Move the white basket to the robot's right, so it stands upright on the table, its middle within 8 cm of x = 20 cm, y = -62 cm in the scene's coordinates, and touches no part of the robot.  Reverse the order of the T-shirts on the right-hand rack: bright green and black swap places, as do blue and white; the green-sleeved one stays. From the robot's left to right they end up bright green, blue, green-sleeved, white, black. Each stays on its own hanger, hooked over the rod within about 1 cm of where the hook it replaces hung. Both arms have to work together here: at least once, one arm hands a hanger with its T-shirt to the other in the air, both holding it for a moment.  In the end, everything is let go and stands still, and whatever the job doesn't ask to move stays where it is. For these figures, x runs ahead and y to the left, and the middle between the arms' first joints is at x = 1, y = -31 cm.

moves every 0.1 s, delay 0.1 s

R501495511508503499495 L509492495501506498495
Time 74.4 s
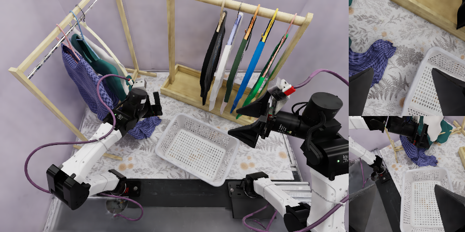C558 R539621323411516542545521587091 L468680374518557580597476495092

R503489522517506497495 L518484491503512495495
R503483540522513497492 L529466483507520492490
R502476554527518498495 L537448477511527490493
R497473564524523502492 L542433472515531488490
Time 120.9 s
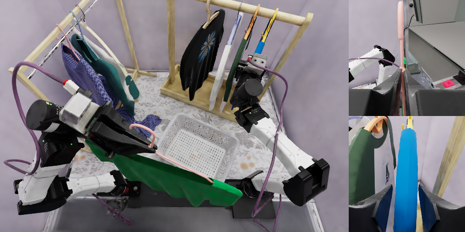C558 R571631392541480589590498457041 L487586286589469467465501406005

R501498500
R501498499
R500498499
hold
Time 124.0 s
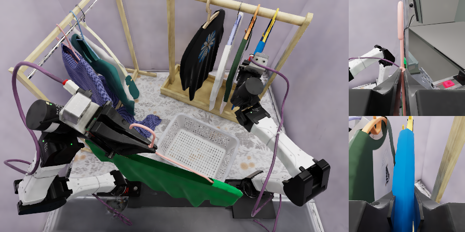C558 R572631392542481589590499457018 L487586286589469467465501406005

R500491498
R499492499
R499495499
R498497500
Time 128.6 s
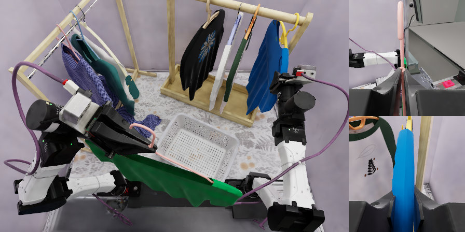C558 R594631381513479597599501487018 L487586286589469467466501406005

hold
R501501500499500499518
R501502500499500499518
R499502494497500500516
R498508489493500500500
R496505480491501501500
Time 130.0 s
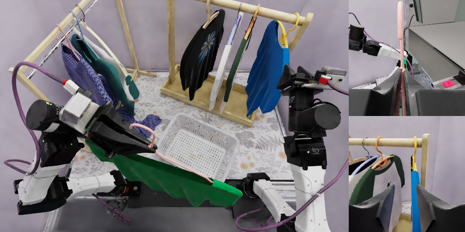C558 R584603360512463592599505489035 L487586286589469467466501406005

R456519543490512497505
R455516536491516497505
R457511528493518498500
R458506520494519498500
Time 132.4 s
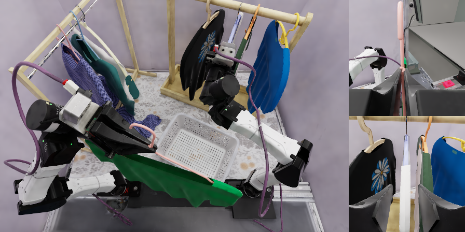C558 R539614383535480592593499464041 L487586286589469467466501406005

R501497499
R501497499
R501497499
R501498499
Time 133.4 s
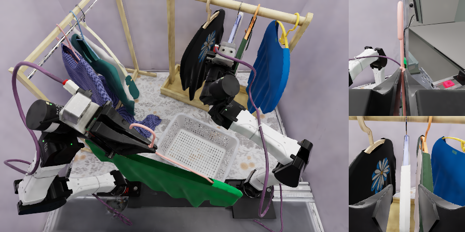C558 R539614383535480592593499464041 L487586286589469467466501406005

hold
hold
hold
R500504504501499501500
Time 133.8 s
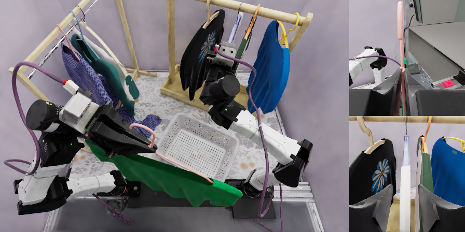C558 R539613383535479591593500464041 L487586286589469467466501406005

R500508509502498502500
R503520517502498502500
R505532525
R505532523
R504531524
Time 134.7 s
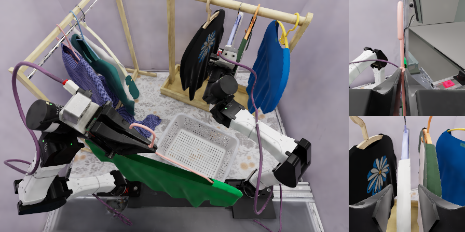C558 R543623391535478591594503465041 L487586286589469467466501406005

R500519518
R501522520498500497500
R500525520497500497500
R499526520496499496500
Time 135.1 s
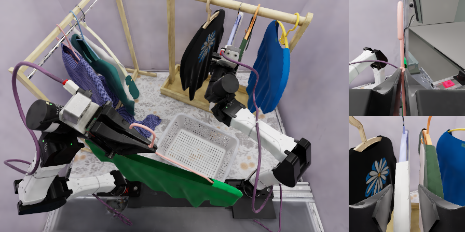C558 R545623394535477591594505465041 L487586286589469467466501406005

R499526519496499496500
R500525518496500496500
R500527518495501496500
R499527517495501496500
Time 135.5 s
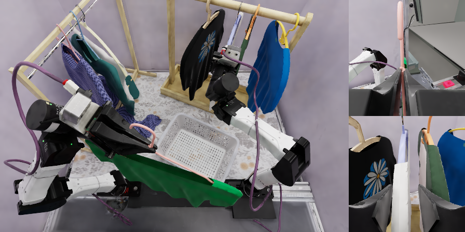C558 R546624396535476591594505466041 L487586286589469467466501406005

R498525514495500496500
R498522512495500496500
R498521511496500496500
R498522511495500496500
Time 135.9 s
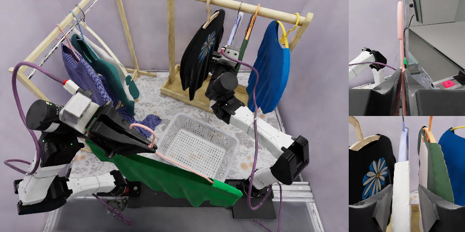C558 R546625397535477591594505465041 L487586286589469467466501406005

R498521510495500496500
R498520509496500496500
R498515507496500497500
R498509503498500498500
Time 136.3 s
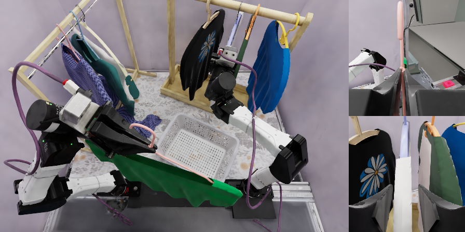C558 R546629399534479591594501465041 L487586286589469467466501406005

R500501501
R501498499
R501497499
R501497499
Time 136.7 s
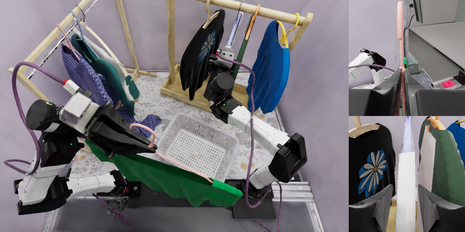C558 R545631400534480592594499465041 L487586286589469467466501406005

R501498499
R501498499
R501498499
R501498499
R501498499
R501498499
R501498499
R501498499
R501498499
R501498499
R501498499
R501498499
hold
R501499499500500500460
R501499499500500500460
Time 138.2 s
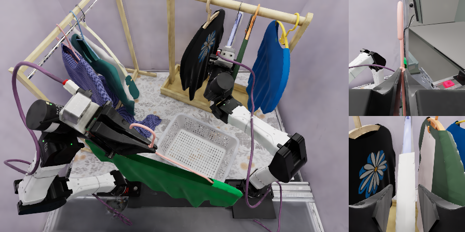C558 R545631400534479592594500465034 L487586286589469467466501406005

R501499499500500500472
R500499499500500500481
R500499499500500500481
R500499499500500500481
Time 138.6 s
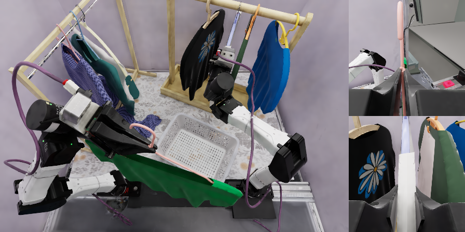C558 R545631400534479592594500465019 L487586286589469467466501406005

R500494498
R499489496
R499490496
R500490497
R501490497
R501490497
R501490497
R501490497
R501490497
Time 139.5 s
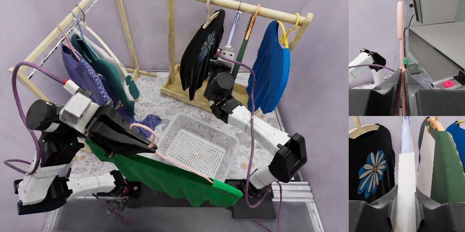C558 R545631400534480592594499465019 L487586286589469467466501406005

R501491497
R501492497
R500493498502500502490
R500493498503500502490
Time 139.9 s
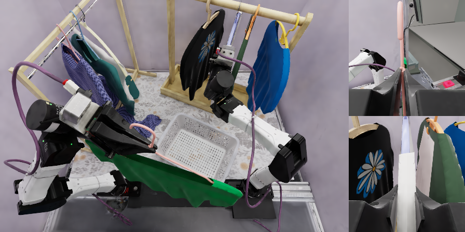C558 R546630400535481592593497464019 L487586286589469467466501406005

R500494498503499502490
R500494498503499502490
R500494499503499502490
R500495499503499502490
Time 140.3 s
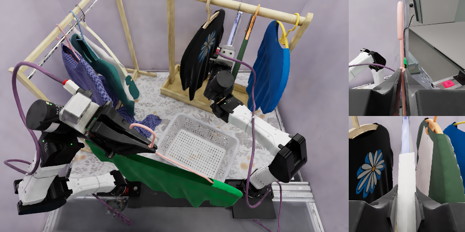C558 R546630400535481592593497464019 L487586286589469467466501406005

R499495499502499502490
R499497499
hold
hold
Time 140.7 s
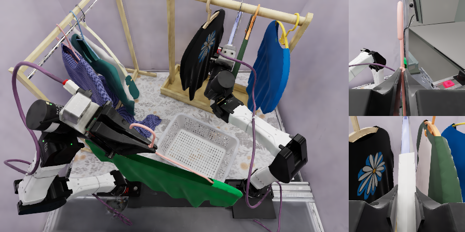C558 R546629399535480591593499464019 L487586286589469467466501406005

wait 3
R499498499500500500490
R499496496499501499490
R498491492
R498485488499502499490
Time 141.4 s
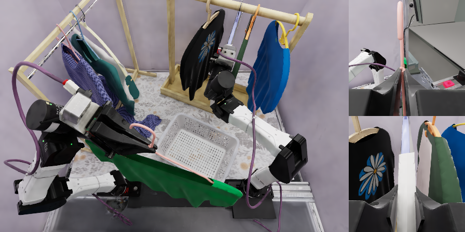C558 R545628399535479592594500465019 L487586286589469467466501406005

R499483483499503499490
R500484480498504499490
R499491476497504498490
R498496474496504497490
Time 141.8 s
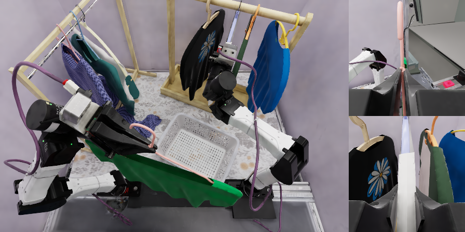C558 R543622394534478591594503466019 L487586286589469467466501406005

R495501474494502496490
R493505475492501496490
R493504473490498496490
R492504472488497495490
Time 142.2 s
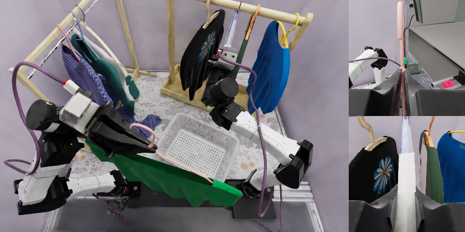C558 R539618385533479592595504468019 L487586286589469467466501406005

R493501468487495495490
R494500465487493496490
R495502462486492495490
R496506461486492494490
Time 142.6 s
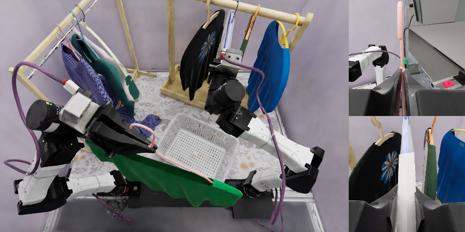C558 R537613374524485596597504476019 L487586286589469467466501406005

R499510460485492493490
R501513459485491491490
R506514459486491490490
R511515458487490489490
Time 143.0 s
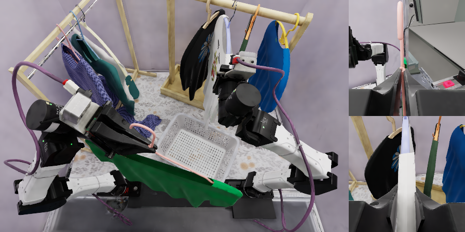C558 R535607359509493599599506491019 L487586286589469467466501406005

R517515460489490489490
R521514462490489488490
R524514468491488488490
R526513473492487487490
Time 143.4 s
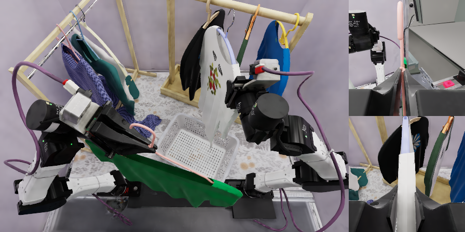C558 R538605347492500600599507508019 L487586286589469467466501406005

R526513480494486487490
R524512483495484486490
R523510486497484486490
R521507486498483487490
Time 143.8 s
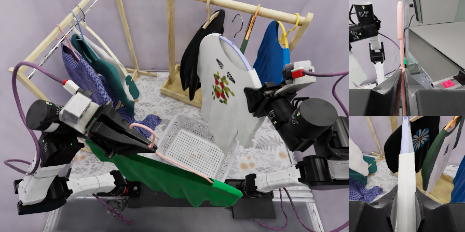C558 R549602337472504596596509528019 L487586286589469467466501406005

R520506486501482487490
R519506485503482486490
R520505481506482488490
R521503478508482490490
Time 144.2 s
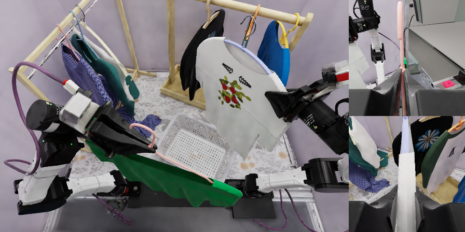C558 R561599332453502588588510546019 L487586286589469467466501406005

R517504471510483492490
R513503463511482494490
R510503455510488496490
R506503450510492497490
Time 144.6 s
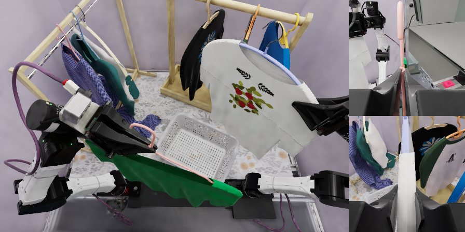C558 R573597323443493582581507558019 L487586286589469467466501406005

R498505445508496497490
R495505443508498499490
R497505443508501501490
R500505444508503503490
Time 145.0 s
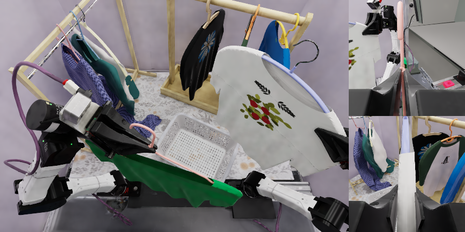C558 R581597304445481581582503557019 L487586286589469467466501406005

R503505451507505504490
R505504459506507504490
R506504473503508503490
R507504484501508503490
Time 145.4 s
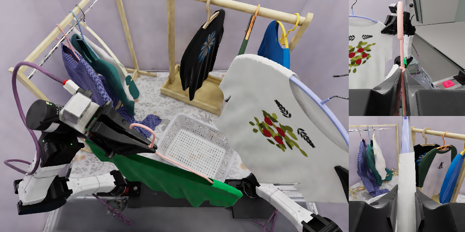C558 R586599280452464580586499551019 L487586286589469467466501406005

R507503496499509502490
R506503503498509502490
R506502508497510501490
R505500511497510501490
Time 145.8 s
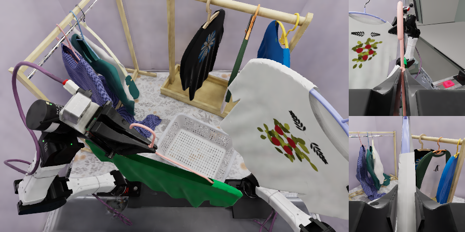C558 R588600272455459579587498549019 L487586286589469467466501406005

R505499514497510501490
R506498517496511501490
R505498519496511501490
R503497520495510500490
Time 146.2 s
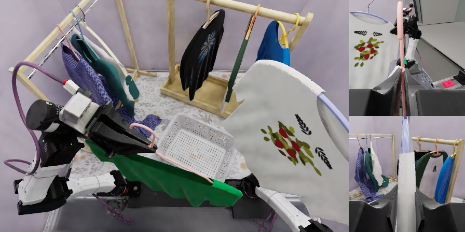C558 R590602269457456579588499547019 L487586286589469467466501406005

R501497521495509500490
R501496520496509499490
R500497522495508499490
R500496521495508499490
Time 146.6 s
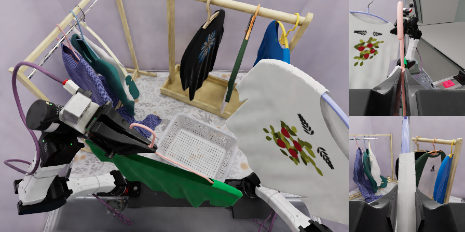C558 R591602269459456580589499545019 L487586286589469467466501406005

R499496519496507499490
R498496517497505499490
R497496515497503499490
R496494511
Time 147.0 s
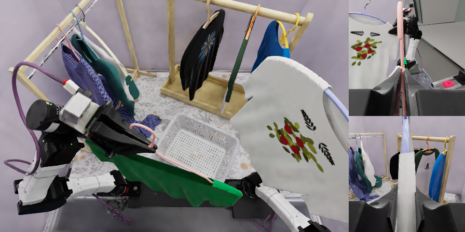C558 R592602271465457583592500539019 L487586286589469467466501406005

R497492504
R498493500
R500495495503499501490
R501496493503499501490
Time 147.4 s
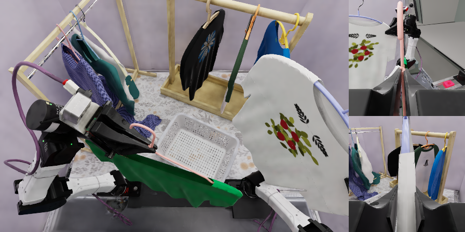C558 R590602276465462586593501538019 L487586286589469467466501406005

R501498493503499501490
R501499495
R500501498
R500503498
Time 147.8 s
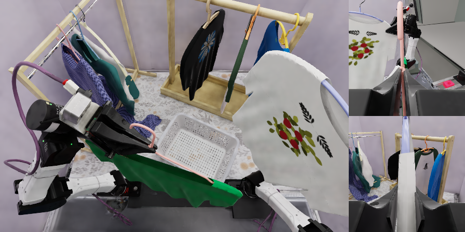C558 R591600275466459585593501538019 L487586286589469467466501406005

R500504499
R500503499
R500503498
R501502497
R501502497
R501502498
